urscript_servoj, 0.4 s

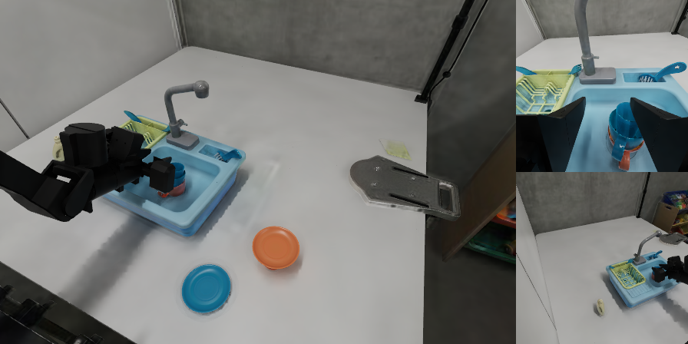R joints 6 132 60 49 5 5, 549 44 145, 92 2 -39, -1 -100 -6, 55. Camera 206 -359 576, 65 28 -71, 40 -91 1
servoj([0.1051, 2.3089, 1.0512, 0.8566, 0.0801, 0.0944])
rq_move(91)

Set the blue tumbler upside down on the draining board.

servoj([0.0489, 2.2832, 0.9579, 0.9662, 0.0861, 0.1120])
rq_move(88)
